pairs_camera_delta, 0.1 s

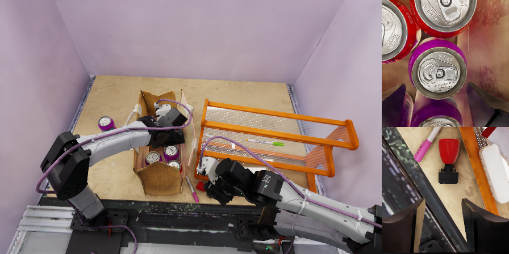R 92 226 750, -50 19 85, 52 -71 46, 45. L -88 57 867, -2 -2 100, 98 -18 1, 74. Camera 860, 2 -55 -83

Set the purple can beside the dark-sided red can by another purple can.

R: position x=+0 y=+0 z=+0 grip=+1 | L: position x=+1 y=-9 z=+22 rotation rx=+1.0 ry=+1.1 rz=-0.9 grip=-1
